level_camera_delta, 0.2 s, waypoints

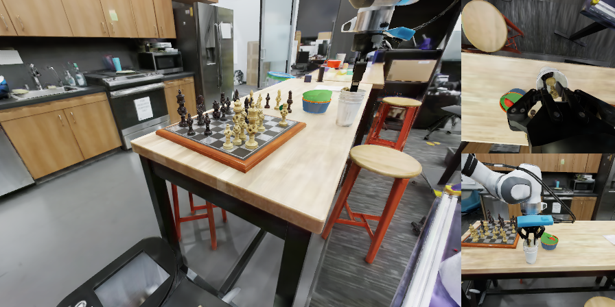R 419 142 698, 1 100 0, -49 0 -87, 30. Camera 273, -1 49 87, 100 2 0

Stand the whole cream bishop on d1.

R499498498500500501501
